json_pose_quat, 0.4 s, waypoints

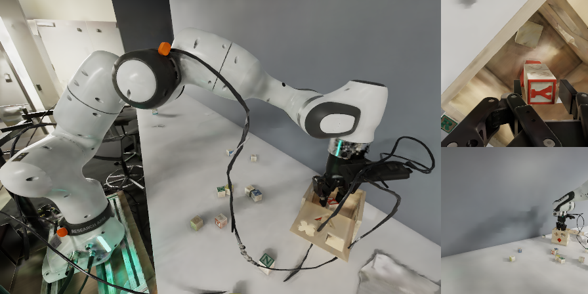R 605 -438 108, 0 0 -100, -86 51 0, 46. Camera 99 -579 513, 52 73 -45, 80 -59 -4
{"arm": {"position": [0.605, -0.438, 0.108], "rotation": [0.000, -0.493, 0.870, 0.001], "gripper": 0.046}}

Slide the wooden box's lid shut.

{"arm": {"position": [0.603, -0.436, 0.110], "rotation": [0.000, -0.493, 0.870, 0.002], "gripper": 0.048}}
